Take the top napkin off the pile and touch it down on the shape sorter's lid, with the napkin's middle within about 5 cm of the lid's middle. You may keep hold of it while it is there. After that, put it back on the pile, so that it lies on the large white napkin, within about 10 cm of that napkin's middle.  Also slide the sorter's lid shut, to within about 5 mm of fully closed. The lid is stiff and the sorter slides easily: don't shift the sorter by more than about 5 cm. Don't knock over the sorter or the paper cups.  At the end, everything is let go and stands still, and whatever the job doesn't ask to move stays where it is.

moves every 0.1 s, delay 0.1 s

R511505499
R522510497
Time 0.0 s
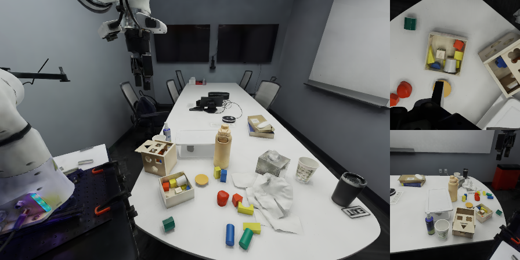C526 R449524380495600493441502581088e358435315

R539518495
R553524492
R568530490501502497500
R579533490502504495500
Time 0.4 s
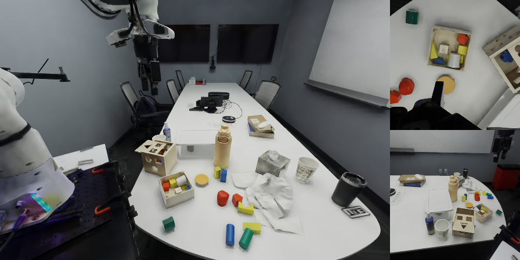C526 R459530379496600495443501582088e365434319

R585535490502505493500
R587536490502505493500
R588537490502505492495
R589538490502506492495
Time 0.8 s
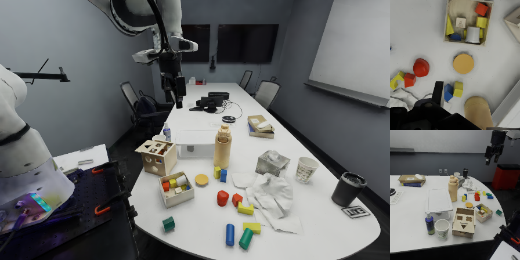C526 R482541377503600500449502586087e380432327

R589539490502506492491
R589540491503506492494
R588542493503506492490
R588544494504506492494
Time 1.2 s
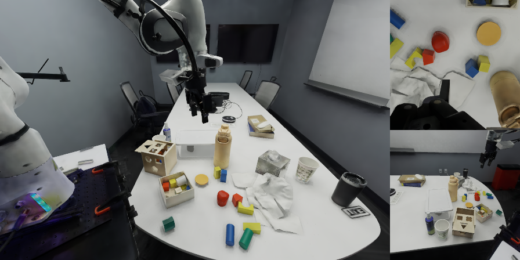C526 R505553373512599502455504589076e398435335

R587546495504506492490
R587548496505506491494
R586550496505506491490
R586552496505506491494
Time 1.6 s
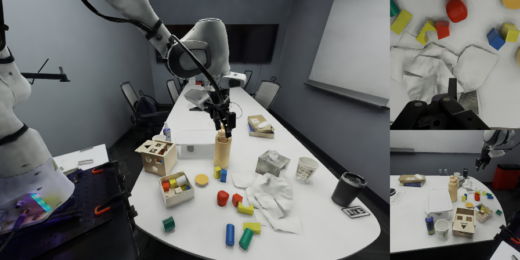C526 R528566371522598505462503593065e416444343

R583553498505506492492
R580553500505506492500
R574551502505506492500
R570549503505505492500
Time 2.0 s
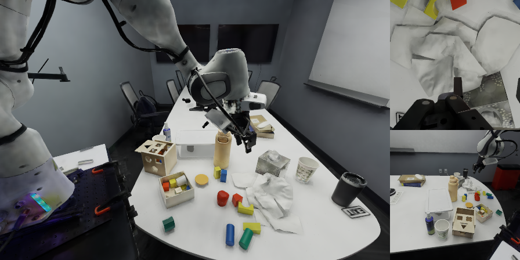C526 R548581369529595507470503595056e433457347

R562545504505504492500
R556541505505504493500
R549536504504503494500
R543531504503502496500
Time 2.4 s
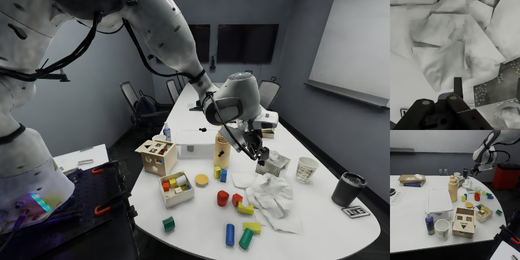C526 R562594369535593508474502597056e444471348

R537525504503501497500
R532520505503501498500
R524512504503501498500
R517506504
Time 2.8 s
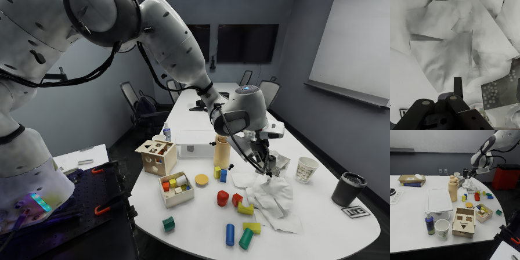C526 R569601370537592508475502597056e449480349

R511502503
R508500503
R506499502
R505499502
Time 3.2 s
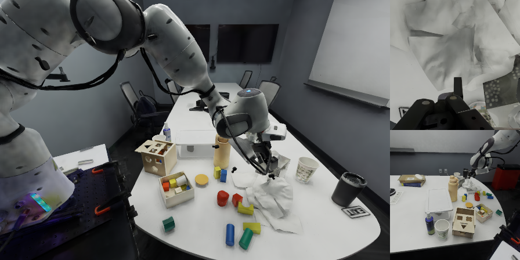C526 R571602370538592508475501597056e450483349

R504500501
R503501501
hold
hold
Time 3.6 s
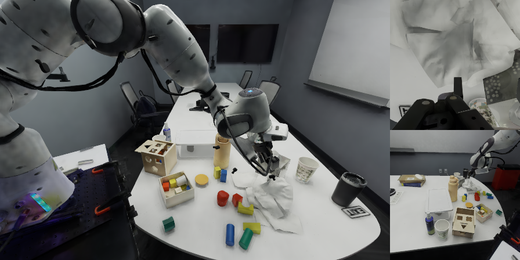C526 R572602371538592510476500597056e451483348

hold
hold
hold
hold
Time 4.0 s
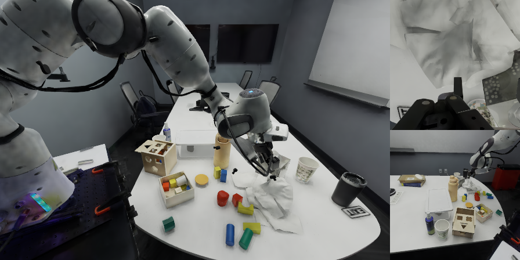C526 R572602371538592510475500597056e451484348

R502509500499498500500
R505518500500497500500
R510529501500495500500
R513536501500494500500
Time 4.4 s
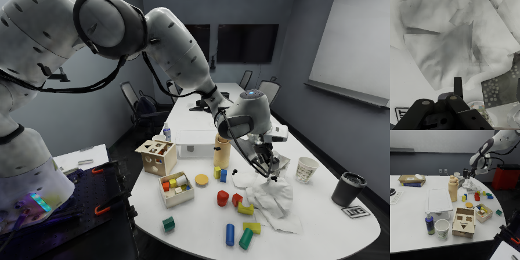C526 R572605371537592511473500596056e452487348

R516539501500495500500
R517540502500496499500
R516535503
R515531504
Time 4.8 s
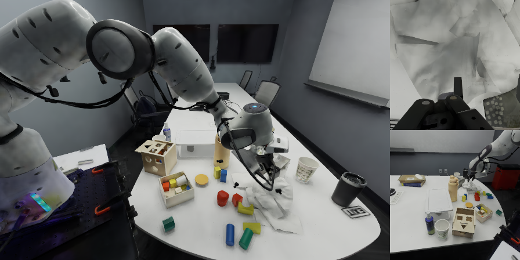C526 R575616371536592513469499595056e455496346

R513523504
R511517504
R509510503
R506504502
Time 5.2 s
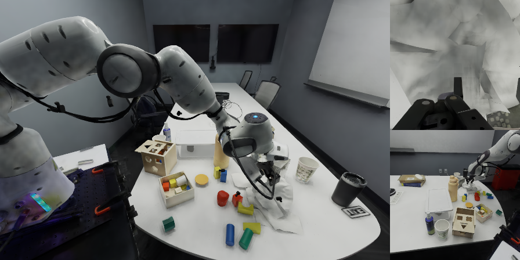C526 R577623372536592513468499595056e457504346

R505501501
R503500501
R502500500498500500460
R501501500498500500460
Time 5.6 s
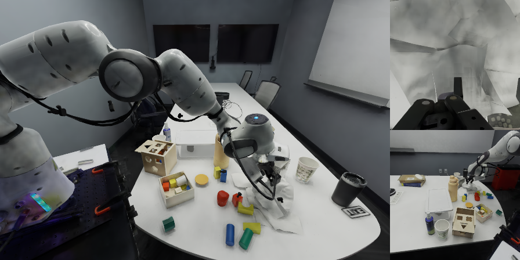C526 R578623372537592514468499595054e457506346

R501501500498500500460
R500501499499500500460
R500501499499501500465
R500501499499501500474
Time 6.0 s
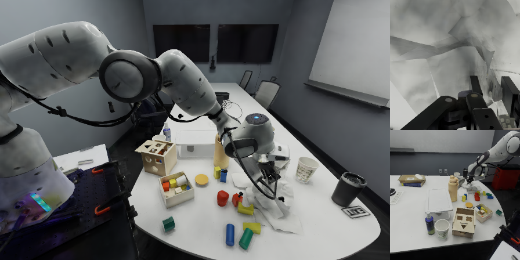C526 R578623372537592513467500594018e457506346

R500500499500501500483
R500500499500501500489
R500500499500501500490
R500500499500500500490
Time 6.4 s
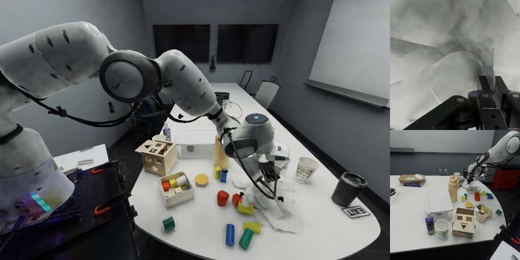C526 R578623372537592513468500595010e457506346

hold
hold
hold
hold
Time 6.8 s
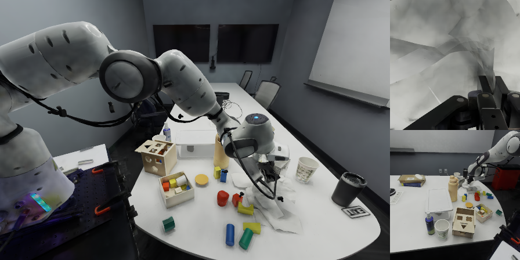C526 R578623372537592513468500595010e457506346

hold
hold
hold
hold
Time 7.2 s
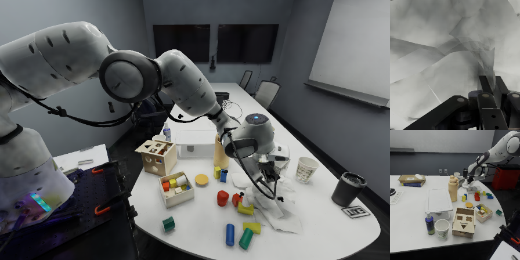C526 R578623372537592513468500595010e457506346

hold
hold
hold
R499487500
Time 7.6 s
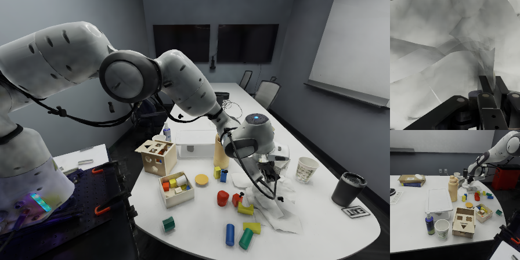C526 R578623372537592513468500595010e457506346

R498475499
R497455499
R494438498
R485422498
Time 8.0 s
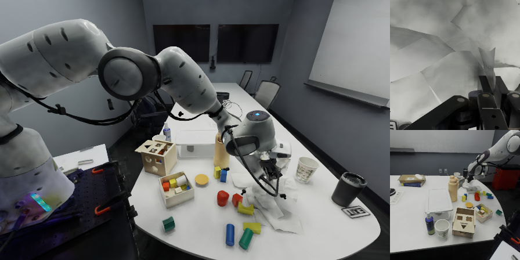C526 R581616373539591513468500595009e456501346

R475412497
R454412498498495505491
R435417498496491506491
R413434500495487507491
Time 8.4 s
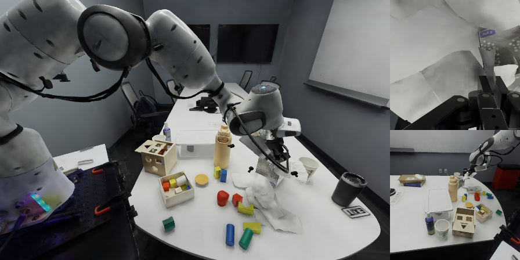C526 R579592372539591513465501594009e451483345

R396449502495484507491
R385463505496483507491
R380469505496483507491
R380472508496483505491
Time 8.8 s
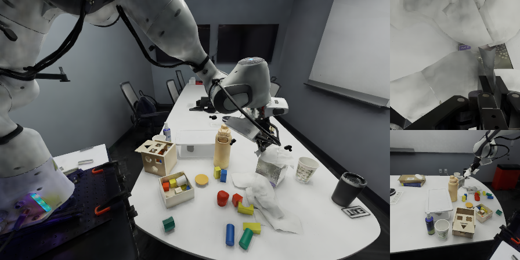C526 R556580374531594514452502587009e438462343

R383472509496483504491
R385474513496483503491
R388476516496483503491
R391479520496483502491
